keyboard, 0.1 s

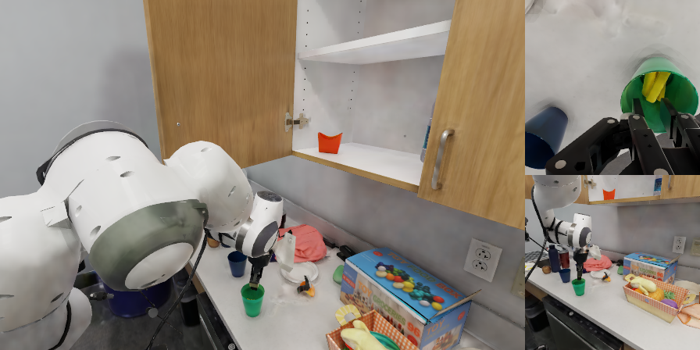R -24 592 695, -13 98 18, -17 15 -97, 23. Camera 700, 0 30 95, 100 0 0

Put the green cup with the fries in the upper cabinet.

> d3 r1 i1 e3 j3 x1
